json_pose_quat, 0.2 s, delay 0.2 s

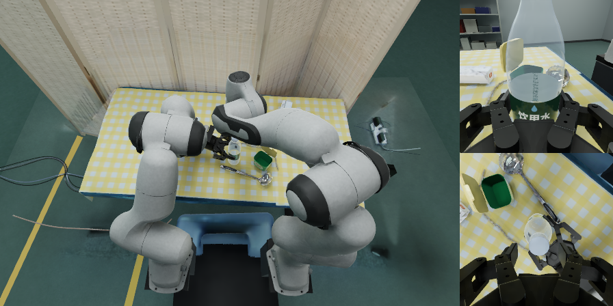R 457 -13 250, -1 -1 -100, -54 84 0, 55. L 457 -13 93, -26 -93 -25, -96 26 0, 57. Camera -139 26 1145, 49 -1 -87, 1 -100 3
{"right": {"position": [0.457, -0.013, 0.250], "rotation": [0.006, 0.282, -0.959, 0.004], "gripper": 0.055}, "left": {"position": [0.457, -0.013, 0.093], "rotation": [0.487, 0.479, -0.629, 0.372], "gripper": 0.057}}

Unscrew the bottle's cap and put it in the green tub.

{"right": {"position": [0.457, -0.011, 0.228], "rotation": [-0.001, 0.281, -0.960, 0.001]}, "left": {"rotation": [0.487, 0.480, -0.628, 0.371], "gripper": 0.017}}
